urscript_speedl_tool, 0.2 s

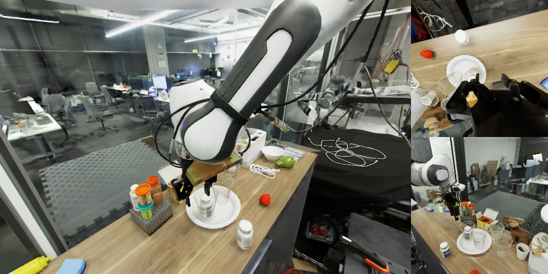R -40 378 400, 1 100 4, -82 3 -57, 61. Camera 541, -2 40 92, 100 5 0

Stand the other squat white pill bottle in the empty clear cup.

speedl(in_tool([0.102, -0.092, 0.039, -0.04, 0.04, -0.13]), a=5)
rq_move(66)
